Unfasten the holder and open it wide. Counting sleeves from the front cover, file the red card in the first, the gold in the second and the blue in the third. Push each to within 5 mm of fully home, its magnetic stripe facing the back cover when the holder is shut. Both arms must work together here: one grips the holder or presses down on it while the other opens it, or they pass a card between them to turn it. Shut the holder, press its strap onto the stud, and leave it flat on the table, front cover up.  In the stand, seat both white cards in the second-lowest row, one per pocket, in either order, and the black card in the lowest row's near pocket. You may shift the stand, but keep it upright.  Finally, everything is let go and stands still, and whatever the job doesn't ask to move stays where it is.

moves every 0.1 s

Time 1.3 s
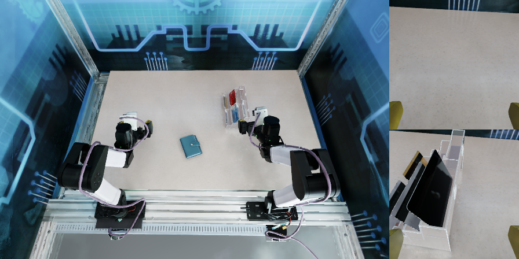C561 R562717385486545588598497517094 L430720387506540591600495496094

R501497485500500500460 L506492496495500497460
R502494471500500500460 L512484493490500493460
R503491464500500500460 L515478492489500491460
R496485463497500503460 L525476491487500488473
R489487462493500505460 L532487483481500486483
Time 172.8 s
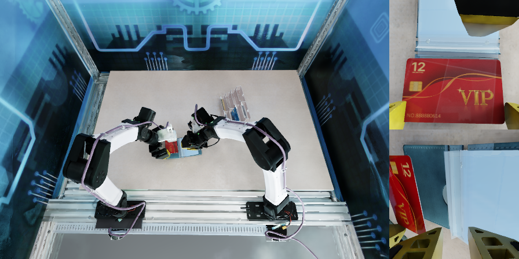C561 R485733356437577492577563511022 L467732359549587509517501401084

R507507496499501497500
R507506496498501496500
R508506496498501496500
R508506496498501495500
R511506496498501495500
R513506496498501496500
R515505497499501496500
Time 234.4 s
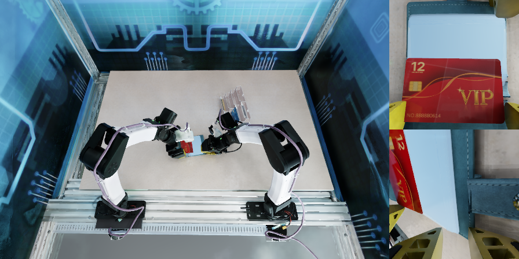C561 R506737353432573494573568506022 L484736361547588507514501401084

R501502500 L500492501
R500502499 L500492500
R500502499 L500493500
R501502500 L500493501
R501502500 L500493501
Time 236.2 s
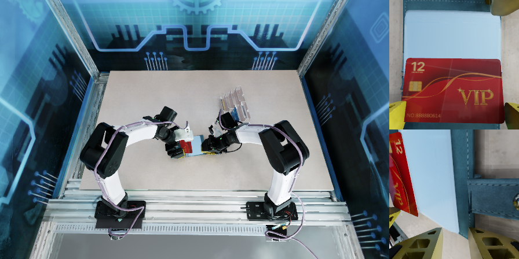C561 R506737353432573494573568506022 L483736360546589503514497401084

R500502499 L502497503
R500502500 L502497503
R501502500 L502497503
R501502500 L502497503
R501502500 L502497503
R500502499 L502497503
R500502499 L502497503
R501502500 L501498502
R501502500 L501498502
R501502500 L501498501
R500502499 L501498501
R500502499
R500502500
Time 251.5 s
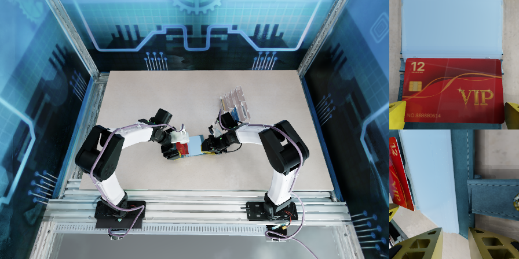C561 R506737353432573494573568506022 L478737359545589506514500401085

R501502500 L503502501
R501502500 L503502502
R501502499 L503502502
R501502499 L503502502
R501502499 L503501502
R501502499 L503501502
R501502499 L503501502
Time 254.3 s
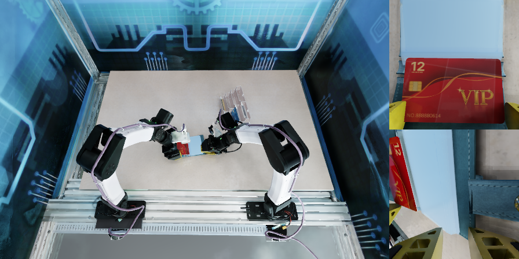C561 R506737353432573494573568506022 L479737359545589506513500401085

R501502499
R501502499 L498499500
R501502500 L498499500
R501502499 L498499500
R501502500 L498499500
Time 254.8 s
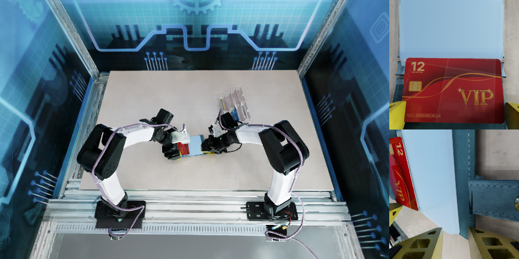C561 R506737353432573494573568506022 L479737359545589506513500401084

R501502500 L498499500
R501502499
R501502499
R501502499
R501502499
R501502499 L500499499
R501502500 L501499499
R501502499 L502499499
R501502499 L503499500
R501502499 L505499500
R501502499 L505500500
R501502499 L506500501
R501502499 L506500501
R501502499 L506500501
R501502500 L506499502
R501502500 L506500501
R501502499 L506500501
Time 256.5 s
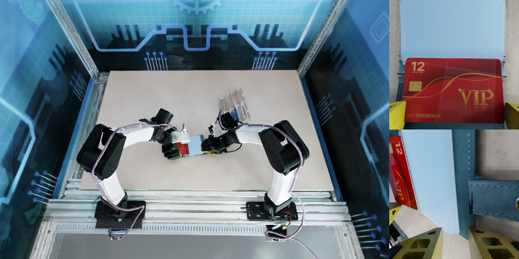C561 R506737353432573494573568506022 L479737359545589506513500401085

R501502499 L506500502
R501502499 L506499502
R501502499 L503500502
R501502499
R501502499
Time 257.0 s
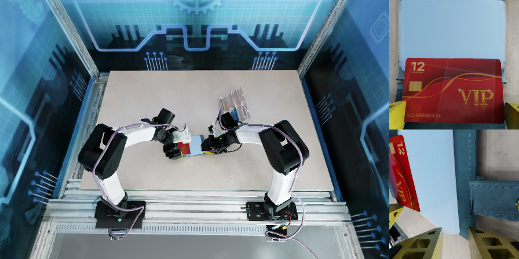C561 R506737353432573494573569506022 L481737360545589506513500401085

R501502499
R501502499 L498500500
R501502499 L495500500
R501502499 L493500500
R501502499 L491500499
R501502499 L490500498
R501502499 L488500498
R501502499 L488500498
R501502499 L489500497
R501502499 L491500495
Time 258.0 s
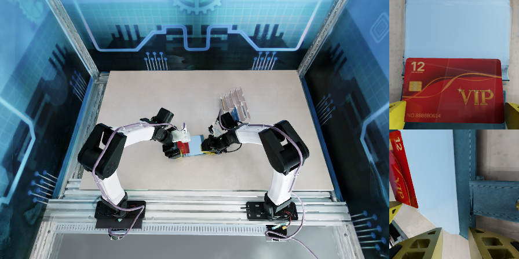C561 R506737353432573494573569506022 L479737361545589506515500401084

R501502499 L492500494
R501502499 L492500494
R501502499 L495499494
R501502499 L497498496
R501502499 L499499497
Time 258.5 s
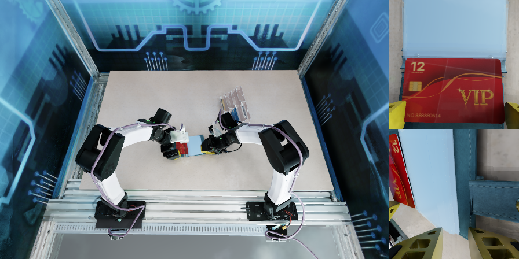C561 R506737353432573494573569506022 L478737360545589507513501401084

R501502499 L498501497
R501502499 L498502498
R501502499 L499501498
R501502499
R501502499
R501502499 L498500499
R501502499 L496500500
R501502499 L496500500
R501502499 L498499500
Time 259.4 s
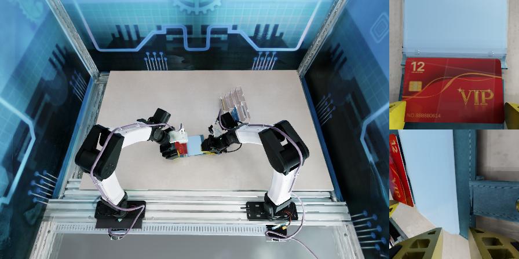C561 R506737353432573494573569506022 L477737360545589506513500401084

R501502499
R501502499 L501499498
R501502499 L502499499
R501502499 L503499499
R501502499 L503499499
R501502499 L503499499
R501502499 L503499499
R501502499 L503499499
R501502499 L502499499
R501502499
R501502499
R501502499
R501502499
R501502499
R501502499
R501502499 L502500500
R501502499
R501502499
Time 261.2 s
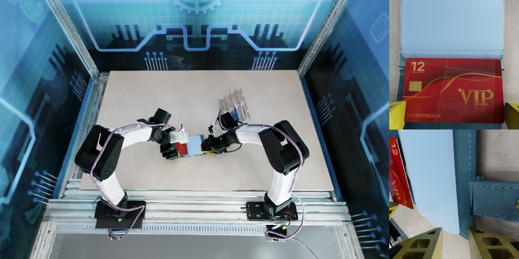C561 R506737353432573494573569506022 L477737359545589506513500401085

R501502499
R501502499
R501502499
R501502499
R501502499
R501502499
R501502499
R501502499
R501502499 L499499501
R501502499 L499499502
R501502499 L499499502
R501502499 L500499503
R501502499 L500499503
R501502499 L500499503
R501502499 L500499503
R501502499 L500499503
R501502499 L500499502
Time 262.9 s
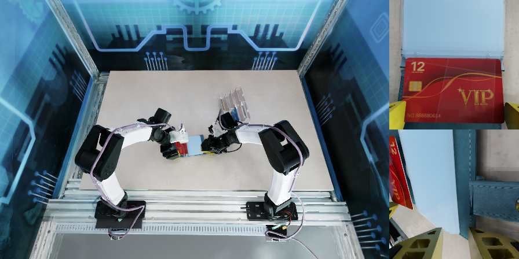C561 R506737353432573494573569506022 L478736360545589506513500401085

R501502499
R501502499
R501502499
R501502499 L499501501
R501502499 L499502501
R501502499
R501502499
R501502499
R501502499 L500502499
R501502499 L500502499
R501502499
R501502499 L499502499
R501502499 L499502499
R501502499 L499502499
R501502499 L500502499
R501502499 L500502499
R501502499 L499502499
R501502499 L499502500
R501502499 L499502499
R501502499 L500502499
R501502499
R501502499
R501502499
R501502499
R501502499
R501502499 L501500499500501500490
R501502499 L502500498
R501502499 L502500498
R501502499
R501502499 L502500499
R501502499 L502500500
R501502499 L503500500
R501502499 L504500500
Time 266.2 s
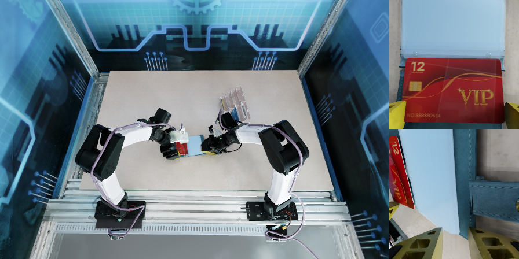C561 R506737353432573494573569506022 L477737359545589506513499401085

R501502499 L504499501
R501502499 L505498502
R501502499 L505498502
R501502499 L505497503
R501502499 L504497503
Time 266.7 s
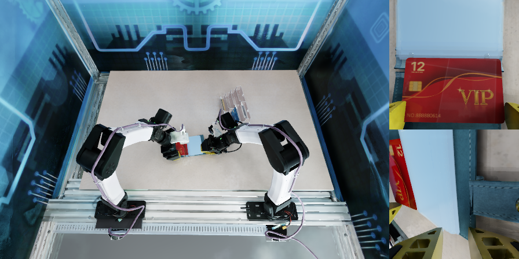C561 R506737353432573494573569506022 L478738359545589505513499401085

R501502499 L504496504
R501502499 L504496504
R501502499 L504496503
R501502499 L503497502
R501502499 L501499501
R501502499
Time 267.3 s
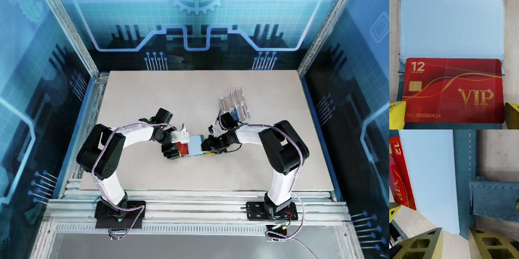C561 R506737353432573494573569506022 L479737360545589505512500401085

R501502499
R501502499 L502499501
R501502499 L503499502
R501502499 L504500502500499499490
R501502499 L504500501
R501502499 L505500501500499497490
R501502499 L505499502500499497490
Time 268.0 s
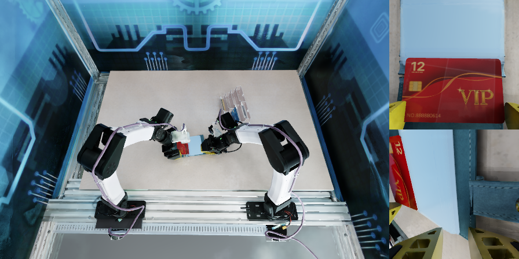C561 R506737353432573494573569506022 L479737360545589505512500401085

R501502499 L505499502500499497490
R501502499 L505499502500499497490
R501502499 L505499502501499497490
R501502499 L505499502501500497490
R501502499 L505499502501500497490
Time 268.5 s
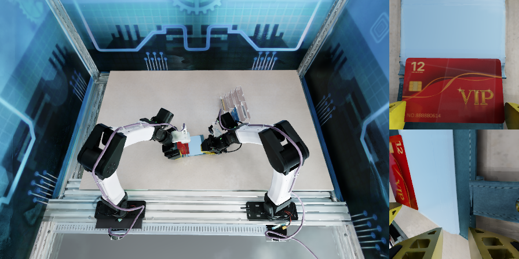C561 R506737353432573494573569506022 L479737360545589506513500401085

R501502499 L504499501501500497490
R501502499 L504499501
R501502499 L503499500
R501502499 L502500499
R501502499 L502500498
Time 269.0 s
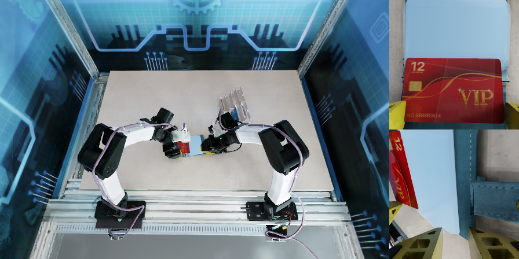C561 R506737353432573494572569506022 L480737361546589507513501401085

R501502499 L502500498
R501502499 L501500498
R501502499 L501500498
R501502499 L500500498
R502502499 L500500498
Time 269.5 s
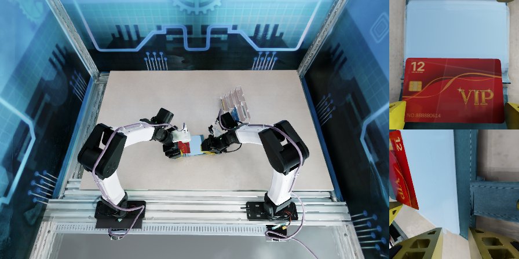C561 R506737353432573494572569506022 L480737361547588507513501401085

R502502498 L500500498
R501502499 L500500498
R501502499 L499500498
R501502499 L499500498
R502502499 L499500498
R502502499
R501502499
R501502499
R502502499 L500500499
R502502499 L502500499
R501502498 L503501499
R501502499 L504501499
R502502499 L505501499
R502502499 L505501500
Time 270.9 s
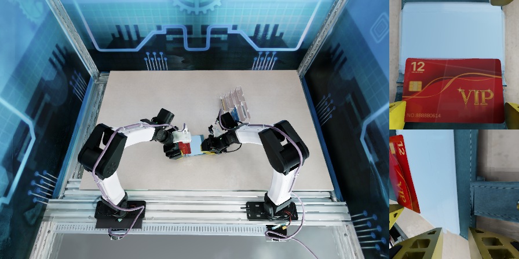C561 R506737353432573494572569506022 L481737360547588506512500401085

R502502498 L505501501
R502502498 L505501502
R502502498 L505501503
R502502498 L504501503
R502502498 L504501503
R502502498 L504501503
R502502498 L504501503
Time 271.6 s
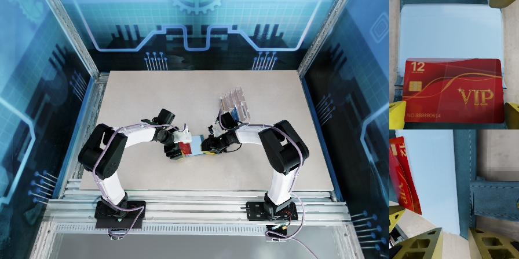C561 R506737353432573494572569506022 L482737360547588506513500401085

R502502498 L504501503
R502502498 L504500503
R501502498 L503499503
R501502498 L503499503
R501502498 L503499503
R501501498 L502500503501500498490
R501501498 L501500504501500495490
R501501498 L505501504501500494490
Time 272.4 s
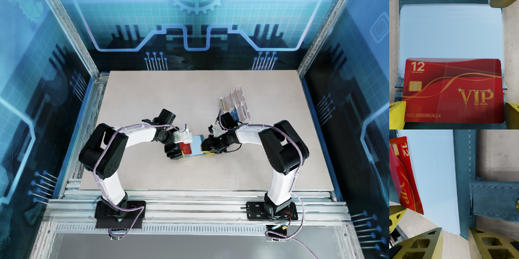C561 R506737353432573494572569506022 L482738360547588506513500401085

R501501498 L508501504502500493490
R501501498 L508501504502500493490
R501501498 L508500503501499494490
R501501498 L506500502501499496490
R501501498 L506500502501499497490
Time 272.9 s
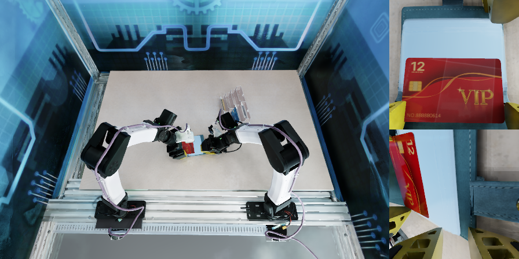C561 R506737353432573494572569506022 L486738360551586506513500401085

R501501498 L507500502
R501501498 L505500502
R501501498 L503499502
R501501498 L501499502
R501501498 L500499502
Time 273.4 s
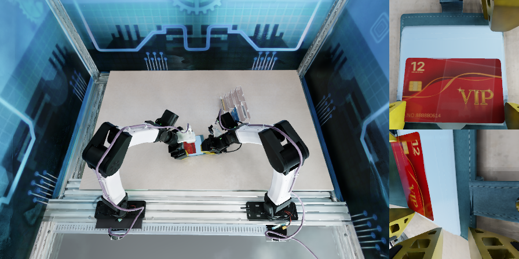C561 R506737353432573494572569506022 L487738361552585507513500401085

R501501498 L499499502
R501501499 L499499502
L499499502
L499499502
hold
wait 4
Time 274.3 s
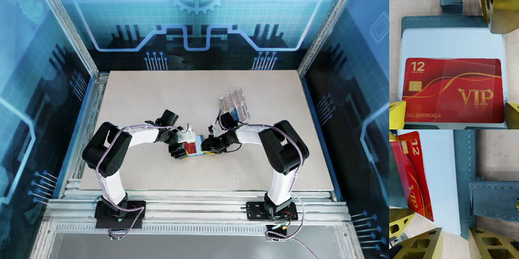C561 R506737353432573494572569506022 L488738361553585507513500401085

hold
hold
hold
hold
L500500499501500496490
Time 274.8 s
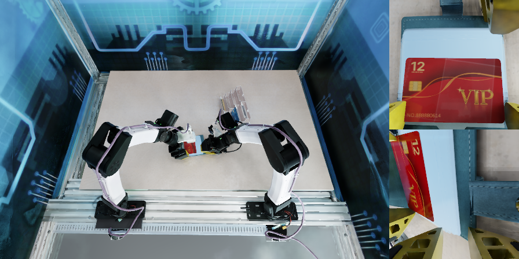C561 R506737353432573494572569506022 L488738361553584507513500401085

L500500499501500493490
L501499499501500489490
L501498500501500488490
L501497499501500487490
L502497499501500487490
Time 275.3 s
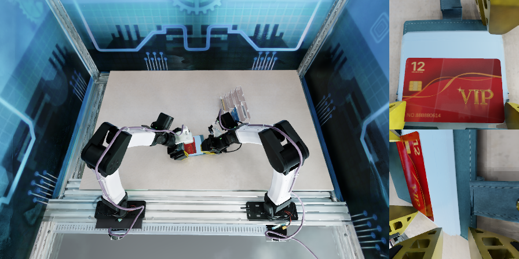C561 R506737353431572494572569506022 L488739361564577509513501401085

L502496499501500490490
L502496500500500493490
R502502499 L502496500500500496490
R502502499 L502496500499500497490
R502502499 L502497499
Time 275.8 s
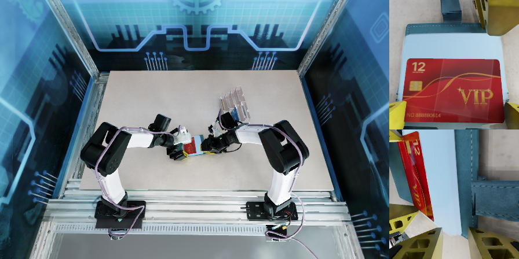C561 R506737353431572494572569506022 L488739361567573509513501401085

R502502499 L502497499
R502502499 L502497500
R502502499 L502497500
R502502499 L502497500
R502502499 L502497499
R502502499 L502497500
R502502499 L502497500
R502502499 L502497500
R502502499 L502497500
R502502499 L502497500
R503497500 L502497500
R504492500 L502497500
R504488500 L502497500
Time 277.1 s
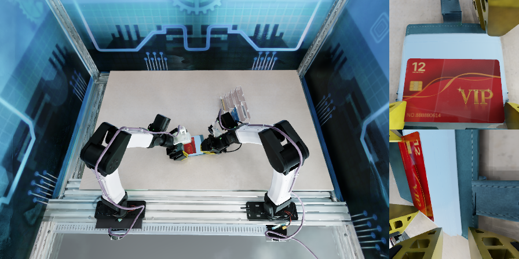C561 R505736353431572494572569506022 L488739360568573509513500401085

R504484501 L502497500
R504484501 L502498500
R503486501 L501498501
R502487503 L501499503
R502487503 L500499503503500501490
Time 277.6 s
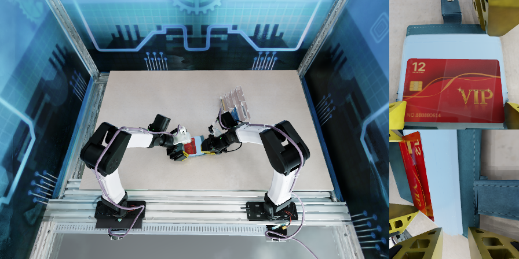C561 R506736352432573492573569505022 L488738360569572507513497401085

R502487504 L500499503503500501490
R502488504 L500499503503500501490
R502488504 L500499503503500501490
R501488504 L499500504503500501490
R498488505503500501500 L499501504503500502490
R497489505503499502500 L497502503502499503490
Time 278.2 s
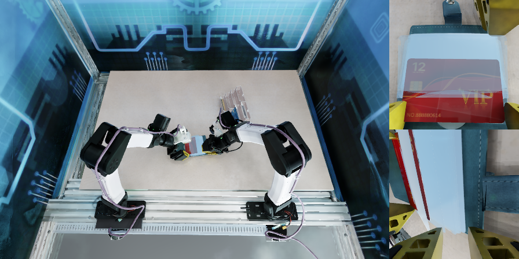C561 R508735351435576492576565504022 L489737360571570508512498401085

R495491505503499503500 L496503502502499503490
R493490506503499505500 L495504501501499504490
R492490508504500505500 L495505500500499504490
R493491507503500505500 L495505500500499504490
R493492506503500504500 L495505500500499504490
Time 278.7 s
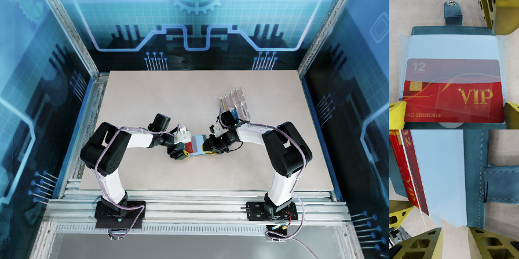C561 R508734352435576492576565505022 L489737361571570509513500401085

R494494505502500504500 L495504499499499503490
R496496503501500503500 L496503498
R497498501 L497502498
L499502497
L499501498
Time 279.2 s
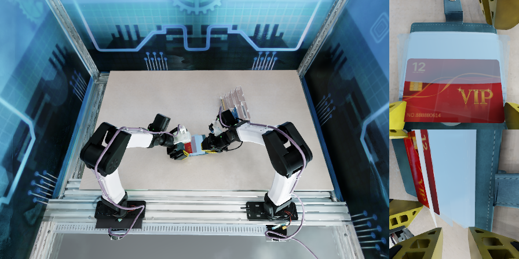C561 R506733353433574493574567506022 L488738361570571509513500401085

L499501498
L499501498
hold
hold
hold
hold
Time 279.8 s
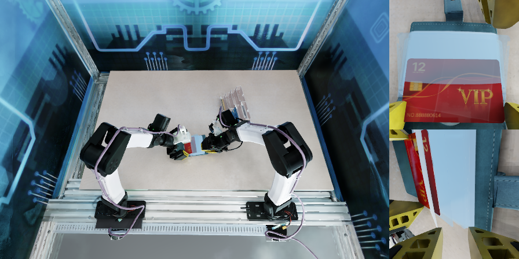C561 R506733353433574493574568506022 L488738361569572509513500401085

R503504500500500500478
R505508500500500500478
R507511499500500500493
R510515498
R509517496
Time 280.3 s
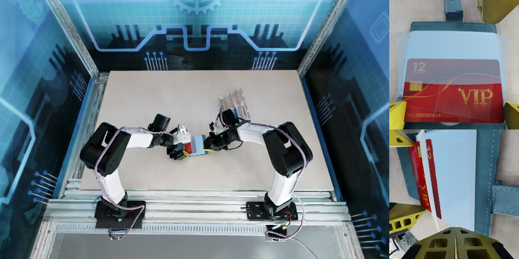C561 R507732354432573495573568506000 L488738361569572509513500401085

R508519493
R506519492498498498500 L500501500499500503490
R505520491497498498500 L499501500499500506490
R506523490496498497500 L499500501499500509490
R506525490496498497500 L498501502500500511490
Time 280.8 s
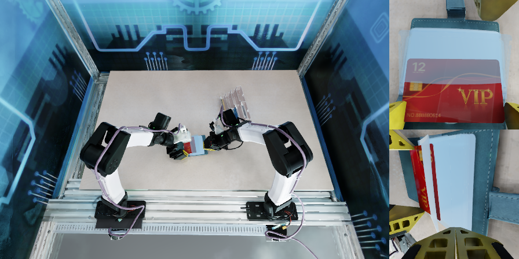C561 R507733355431572497572569508000 L488738361566575507514498401085

R507527489496499497500 L498501501501500512490
R507527489496499497500 L498501500501500513490
R507525488495499497500 L494501500501500510490
R507523489495499497500 L491501500501500508490
R507522489495499497500 L488502499501500506490
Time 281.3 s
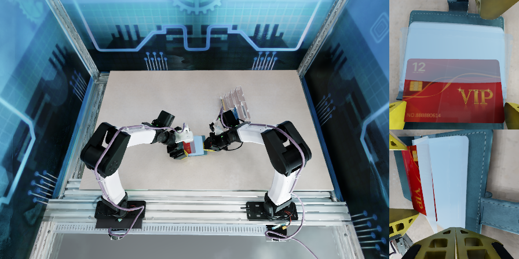C561 R507734355431572497572569508000 L487738360558581507513499401085

R507521489495499497500 L487501500501500505490
R507521489495499497500 L487501499501500504490
R507521488495499497500 L485501500501500504490
R507518489495499497500 L485501500501500503490
R504510494498499498500 L485502499501500504490
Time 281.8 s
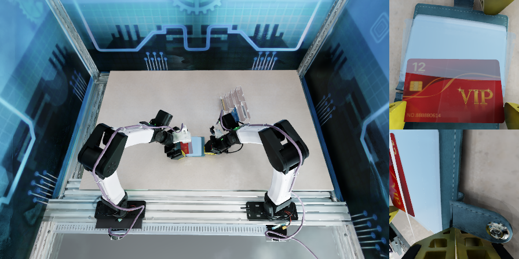C561 R508739353432573494573568506000 L483737360556583506512499401085

R502504499 L485503499501500504490
R502503499 L484503498500499504490
R502503499 L484504497500499503490
R502502500 L484504497500500503490
R502502500 L487504496
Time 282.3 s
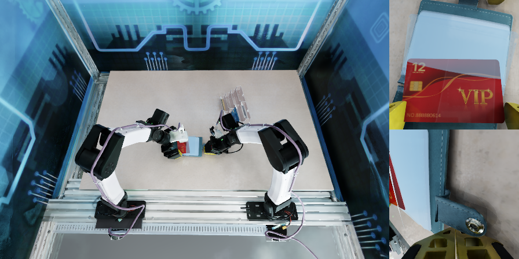C561 R508739353432573493573568507000 L480736361554584507513500401085

R502502500 L488505495500500503490
R502502500 L487505495500500503490
R502502499 L488505495
R502502499 L490506496
R502502500 L493506496
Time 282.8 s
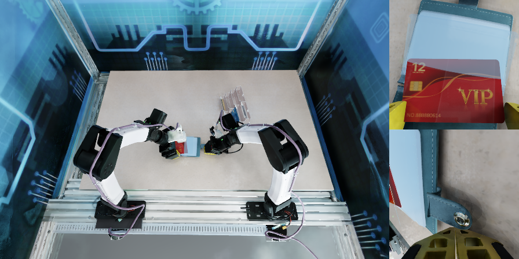C561 R508739353432573493573568507000 L478736360553585507513500401085

R502502500 L494506496
R502502500 L494506496
R502502499 L494506496
R502502500 L495505497
R501502500 L497503500
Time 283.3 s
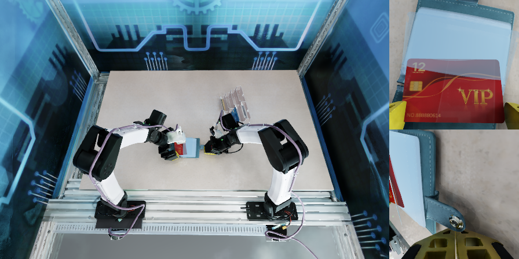C561 R508739353432573493573568507000 L477737359552585506513499401085

R501502499 L498502501
L498502501
L499501501
L499501501
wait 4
R501496500
R501492500
R501492500
R501492501
R500490497500505500500
R499489492500511500500
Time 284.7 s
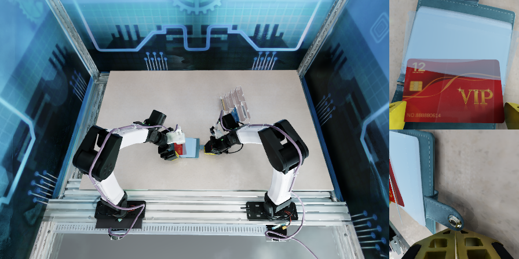C561 R508739352432573494573568505000 L476737359552585507513500401085

R498488488500516500500
R496487488500518500500
R486487495501513501500
R480487501502508502500
R478487506502505502500
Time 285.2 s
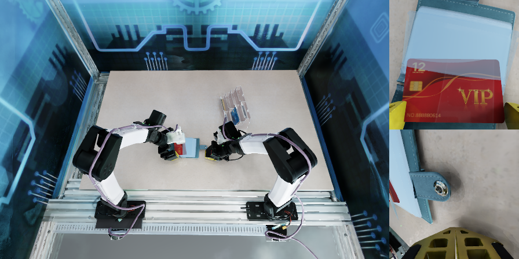C561 R508739347434575503575566492000 L476737359552585507513500401085

R482487506503503503500
R482487506503501503500
R481488507503500503500
R479488507503500504500
R477488507503499504500
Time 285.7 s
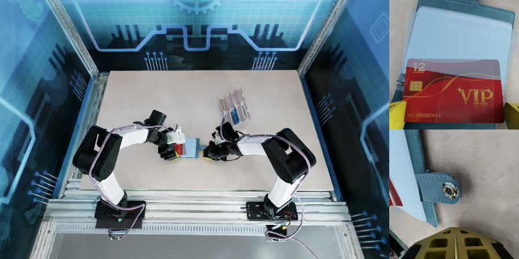C561 R506739347435576504575565490000 L476737359552585507513500401085

R478488507503499504500
R481488507503499504500
R483488506503499504500
R485488506503499504500
R485488506503499504500
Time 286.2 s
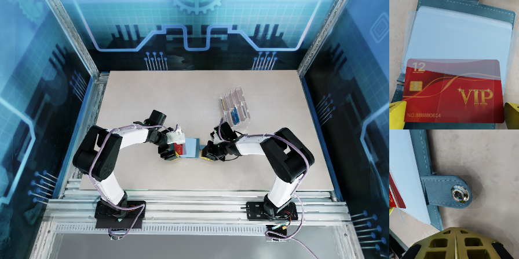C561 R505739348435576505575565490000 L476737359552585507513500401085

R485488506503499504500
R485488506503499503500
R486488506503499503500
R490489506503499503500
R494490505502500503500
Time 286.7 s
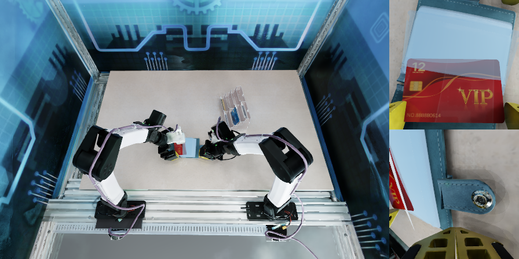C561 R502738348435576506575566491000 L476737359552585507513500401085

R496493503501500503500
R497494502
R497494502
R497494502
R498495502
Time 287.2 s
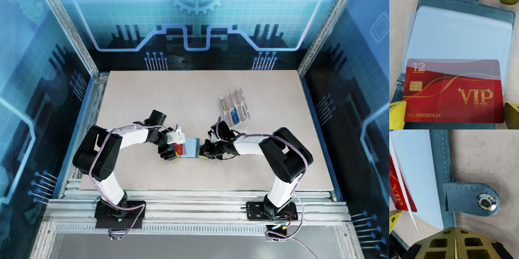C561 R501737349434575506574566491000 L476737359552585507513500401085

R498495501
R499496500
R499497500
R500497501
R500498501
